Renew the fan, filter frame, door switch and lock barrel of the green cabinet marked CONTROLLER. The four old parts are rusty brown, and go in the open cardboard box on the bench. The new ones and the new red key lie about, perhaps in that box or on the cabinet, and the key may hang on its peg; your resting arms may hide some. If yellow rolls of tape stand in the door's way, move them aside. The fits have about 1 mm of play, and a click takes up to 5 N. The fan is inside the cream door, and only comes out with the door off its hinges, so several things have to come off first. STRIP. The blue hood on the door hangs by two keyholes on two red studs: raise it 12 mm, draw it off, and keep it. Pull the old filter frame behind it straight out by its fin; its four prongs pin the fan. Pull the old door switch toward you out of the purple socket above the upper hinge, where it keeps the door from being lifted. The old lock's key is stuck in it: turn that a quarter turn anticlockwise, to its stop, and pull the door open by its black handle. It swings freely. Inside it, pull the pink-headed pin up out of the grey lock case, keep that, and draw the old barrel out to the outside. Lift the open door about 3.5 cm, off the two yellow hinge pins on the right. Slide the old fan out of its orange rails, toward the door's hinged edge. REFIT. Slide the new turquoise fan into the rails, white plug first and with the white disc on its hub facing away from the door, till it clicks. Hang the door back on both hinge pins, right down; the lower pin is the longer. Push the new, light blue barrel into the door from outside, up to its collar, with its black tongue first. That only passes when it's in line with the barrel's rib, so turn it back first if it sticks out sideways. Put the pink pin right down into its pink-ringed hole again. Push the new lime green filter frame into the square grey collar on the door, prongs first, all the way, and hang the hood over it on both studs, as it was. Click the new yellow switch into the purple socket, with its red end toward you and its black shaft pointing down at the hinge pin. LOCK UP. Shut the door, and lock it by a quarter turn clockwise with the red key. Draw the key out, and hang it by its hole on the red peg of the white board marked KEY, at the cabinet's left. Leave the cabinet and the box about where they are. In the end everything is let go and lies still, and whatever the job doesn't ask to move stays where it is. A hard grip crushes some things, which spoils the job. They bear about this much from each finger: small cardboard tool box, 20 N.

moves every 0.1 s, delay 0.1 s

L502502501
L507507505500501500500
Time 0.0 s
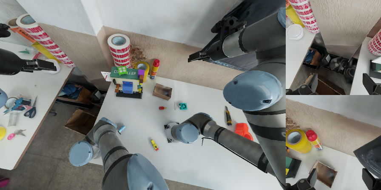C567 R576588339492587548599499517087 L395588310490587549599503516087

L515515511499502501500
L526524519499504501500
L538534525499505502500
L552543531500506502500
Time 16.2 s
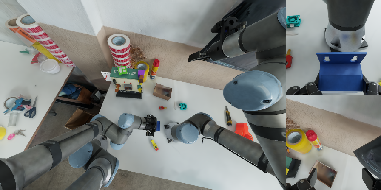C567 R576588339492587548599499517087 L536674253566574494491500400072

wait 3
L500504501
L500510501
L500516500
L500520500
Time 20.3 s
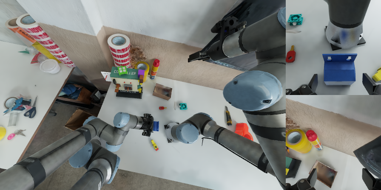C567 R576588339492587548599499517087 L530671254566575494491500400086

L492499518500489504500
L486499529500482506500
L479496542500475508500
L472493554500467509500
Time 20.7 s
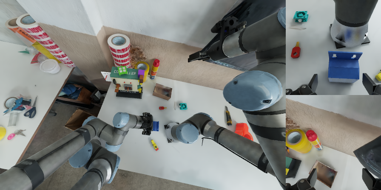C567 R576588339492587548599499517087 L528671259564577500501500400086

L465488564500460510500
L457482571500454509500
L450476576502448507500
L443469578503444505500
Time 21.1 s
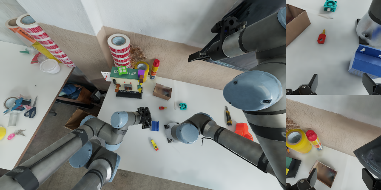C567 R576588339492587548599499517087 L519668274553582520534501406086

L438463577505442502500
L434457574506441499500
L431452569508441496500
L431449562509443493500
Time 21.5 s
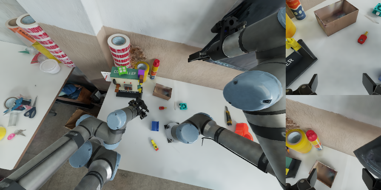C567 R576588339492587548599499517087 L504659292536582545574505433086

L433449554511446491500
L437451545511452490500
L444455536511458490500
L453462527510466492500
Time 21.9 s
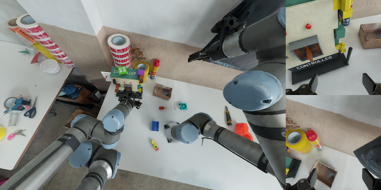C567 R576588339492587548599499517087 L488647305517575563596503471086

L466471519507475494500
L478481512505484496500
L487489507503491497500
L493495503502495498500
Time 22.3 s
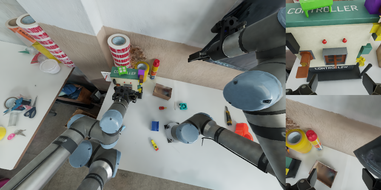C567 R576588339492587548599499517087 L479641309507571570600499491086

L497498502
hold
hold
hold
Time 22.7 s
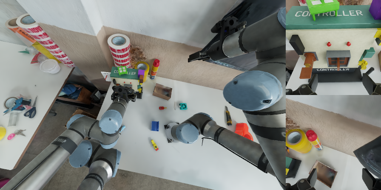C567 R576588339492587548599499517087 L479640309506570571600499492086

hold
hold
hold
hold
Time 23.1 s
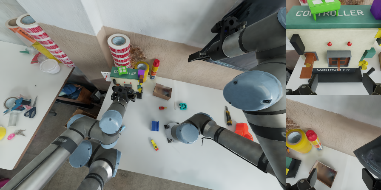C567 R576588339492587548599499517087 L479640309506570571600499493086

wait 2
L500504504500500501460
L501508508499500501460
L501508508500500501460
L501510511
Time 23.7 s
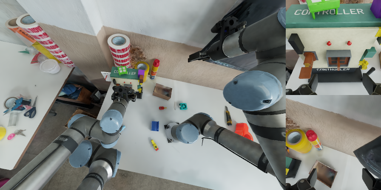C567 R576588339492587548599499517087 L479642310506571571600499492067

L501512513500500500460
L501514515500500500467
L501512513500500500481
L501513513500500500481
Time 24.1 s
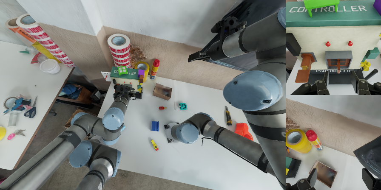C567 R576588339492587548599499517087 L479644313506570571600499492037

L501514514500500500490
L500512512
L500511512
L500510512
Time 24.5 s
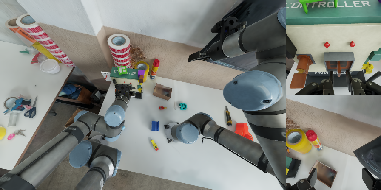C567 R576588339492587548599499517087 L480648316506571571600500492027

L500508511
L500506509
L500504507
L500501505
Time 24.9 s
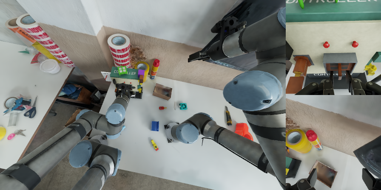C567 R576588339492587548599499517087 L480650318506571570600500492027

L500500504501499500472
L500499503501499500472
L500499502501499500472
hold
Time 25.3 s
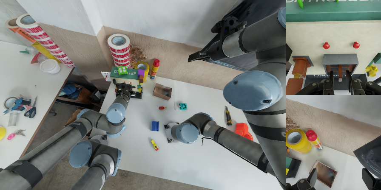C567 R576588339492587548599499517087 L480650319505570571600500493015

L500499501500500500484
L500499500500500500493
L500499500500500500493
L500499500500500500493
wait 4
L500499498
L500500496
L500500493
L500500490
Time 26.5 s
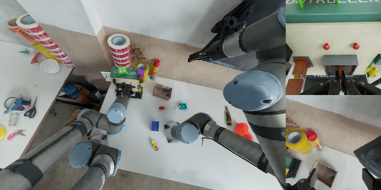C567 R576588339492587548599499517087 L480650318505570571600500493007

L499501486
L499501484
L498501483
L498501485
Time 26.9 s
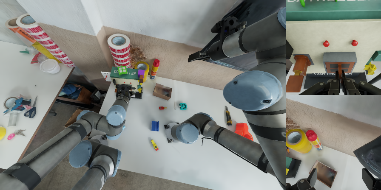C567 R576588339492587548599499517087 L480650316505570571600500493007

L498501486
L498501486
L499502487
L499502487
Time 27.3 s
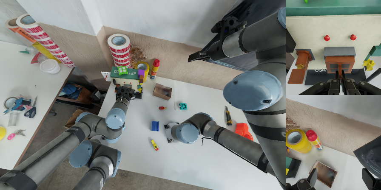C567 R576588339492587548599499517087 L479649313505570571600500493007

L499502487
L499502488
L498502489
L498502490
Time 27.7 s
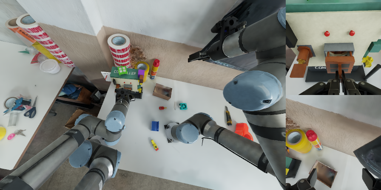C567 R576588339492587548599499517087 L479649310505570571600500493007

L498502491
L499502492
L499502492
L499502493
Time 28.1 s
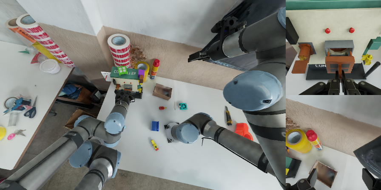C567 R576588339492587548599499517087 L479650308505570571600500493007

L499502493
L499502493
L499502494
L499502494
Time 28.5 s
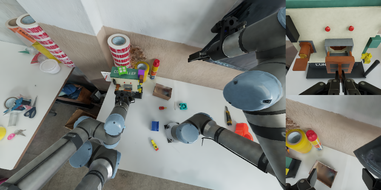C567 R576588339492587548599499517087 L479650307505570571600500493007

L499499496
L500495497
L500496498
L500496499
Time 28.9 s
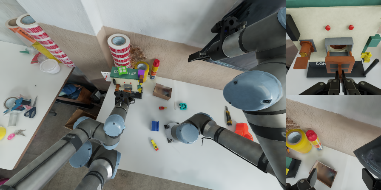C567 R576588339492587548599499517087 L479649307505570571600500493007

L500497499
hold
hold
hold
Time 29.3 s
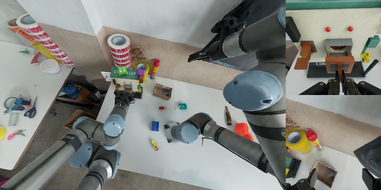C567 R576588339492587548599499517087 L479648306505570571600500493007

hold
hold
L504502499499503502493
L515505496496508508493
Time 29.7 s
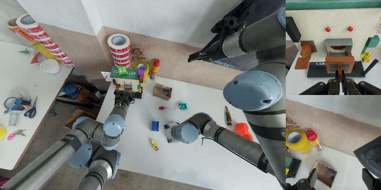C567 R576588339492587548599499517087 L479648306505570571600500493007

L531508491492516516493
L547511483488524525493
L561513475486531533493
L569512466485537539493
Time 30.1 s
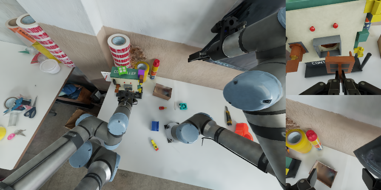C567 R576588339492587548599499517087 L487650304505576565597513478007

L571510460487539541493
L564507459489537538493
L551504465492529531493
L534502476495520521493
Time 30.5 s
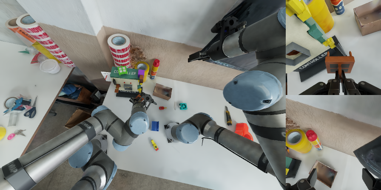C567 R576588339492587548599499517087 L503652295497583555577537448007

L520501485497512512493
L510501493499506506493
L505501497500503503493
L502501499
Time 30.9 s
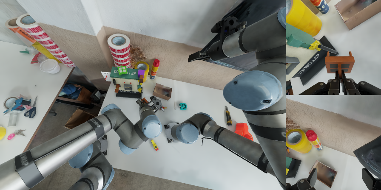C567 R576588339492587548599499517087 L508653292494584553568543440007

hold
hold
hold
L502499502499501501493
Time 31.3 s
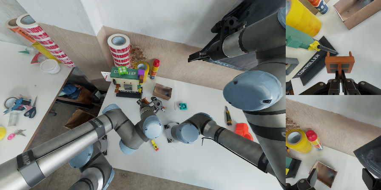C567 R576588339492587548599499517087 L508653292494584554567544439007

L508497507499503503493
L518495514497506507493
L529493523495509512493
L541492532493513517493
L551491539491517521493
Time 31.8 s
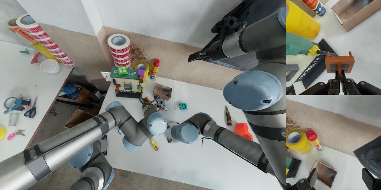C567 R576588339492587548599499517087 L513651296491585552560546435007

L560492545489520525493
L567495548487523528493
L572499550486526530493
L575503550484527531493
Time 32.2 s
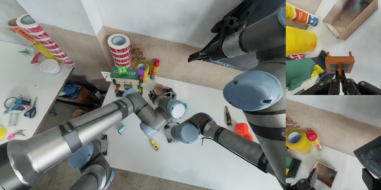C567 R576588339492587548599499517087 L528650307481587546537549422007

L575508548483528531493
L573513544483528531493
L568517539482527530493
L562520534483526528493
